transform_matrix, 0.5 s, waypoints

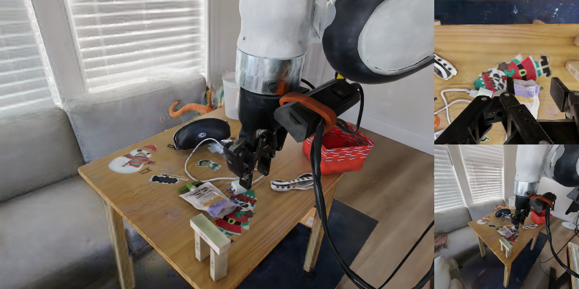R 493 229 145, 4 -6 -100, 17 98 -5, 46. Camera 328 586 445, 48 -70 -52, -82 -57 1
matrix: -0.984 0.173 0.045 0.493 0.170 0.984 -0.057 0.229 -0.054 -0.048 -0.997 0.145; gripper: 0.046

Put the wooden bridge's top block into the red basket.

matrix: -0.949 0.314 0.002 0.516 0.314 0.949 -0.003 0.334 -0.003 -0.003 -1.000 0.140
